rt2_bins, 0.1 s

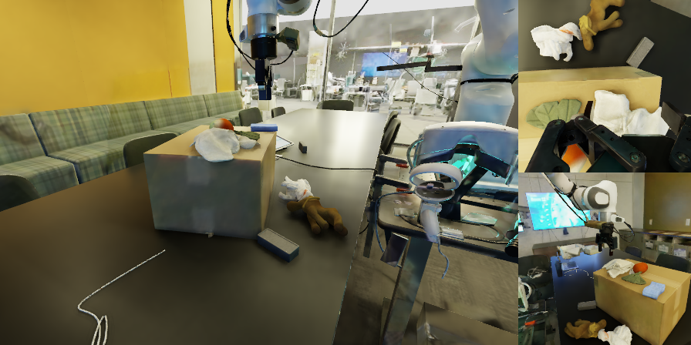R 547 213 411, -10 6 -99, -32 94 9, 85. Camera 185 887 483, 46 -81 -37, -87 -50 0

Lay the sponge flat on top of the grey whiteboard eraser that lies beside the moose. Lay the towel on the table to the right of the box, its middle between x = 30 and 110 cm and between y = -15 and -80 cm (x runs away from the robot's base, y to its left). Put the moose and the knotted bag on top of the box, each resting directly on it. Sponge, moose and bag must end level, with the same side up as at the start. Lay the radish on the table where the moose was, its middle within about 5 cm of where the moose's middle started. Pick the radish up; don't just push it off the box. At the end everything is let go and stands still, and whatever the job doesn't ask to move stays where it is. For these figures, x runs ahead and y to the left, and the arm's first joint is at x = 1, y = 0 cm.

0 134 133 125 127 124 131 0
